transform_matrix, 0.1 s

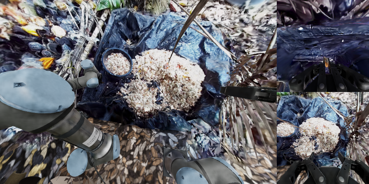R 370 -340 534, 50 1 -87, -2 -100 -3, 88. L 576 464 89, 5 21 -98, 100 -8 4, 13. Camera 228 -40 803, 36 11 -93, 13 -99 -7
right matrix: 0.868 -0.017 0.496 0.370 -0.027 -1.000 0.014 -0.340 0.495 -0.025 -0.868 0.534; gripper: 0.088
left matrix: 0.074 0.996 0.054 0.576 0.975 -0.084 0.208 0.464 0.212 0.037 -0.977 0.089; gripper: 0.013

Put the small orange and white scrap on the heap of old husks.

left matrix: 0.072 0.995 0.065 0.544 0.981 -0.083 0.177 0.483 0.182 0.051 -0.982 0.152; gripper: 0.000
